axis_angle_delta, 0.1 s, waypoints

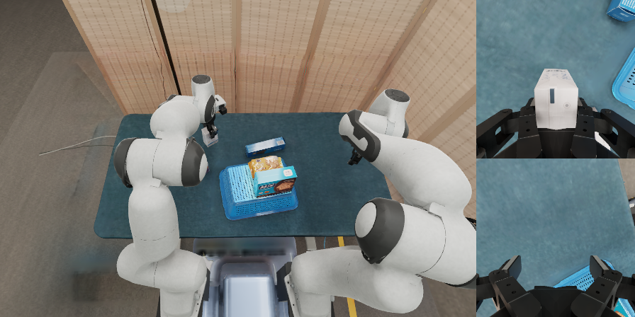R 436 -427 271, 0 0 -100, -93 37 0, 85. L 629 174 153, -1 0 -100, -81 -59 0, 38. Camera -102 34 1125, 52 0 -86, 1 -100 0

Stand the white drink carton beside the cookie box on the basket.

right position: 0.0 0.1 0.0; rotation: 0.05 0.98 -0.21 0.2; gripper: 8.5
left position: -8.8 -4.6 4.7; rotation: -0.01 -0.01 -1.00 8.6; gripper: 0.0
